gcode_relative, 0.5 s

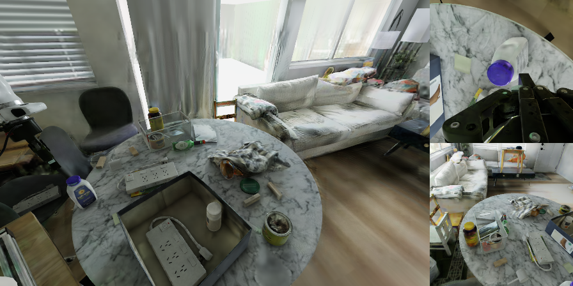R 276 180 181, 6 -36 -93, 8 93 -35, 0. Camera 231 -508 597, 67 46 -58, 58 -82 1

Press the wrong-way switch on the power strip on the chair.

G91 G1 X-34.7 Y48.5 Z-43.2 A0.3 B1.6 C7.4 S0.0
